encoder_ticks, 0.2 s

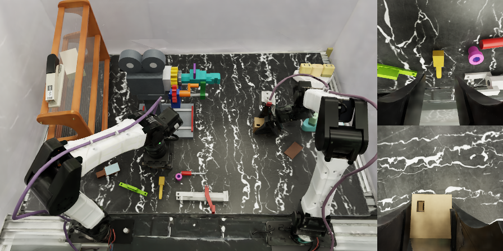R joints -6 117 73 -46 -60 -90, 368 -212 30, 9 86 -50, 100 -10 0, 42. L joints -41 89 61 -58 -3 -40, 179 124 67, 10 -1 -100, -2 -100 1, 37. Camera -172 -4 921, 52 4 -85, 2 -100 -4
1984,3385,2876,1530,1362,1024,42,1577,3055,2743,1393,2017,1591,37

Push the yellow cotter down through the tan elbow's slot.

1984,3385,2876,1530,1362,1024,0,1575,3057,2733,1406,2017,1590,42
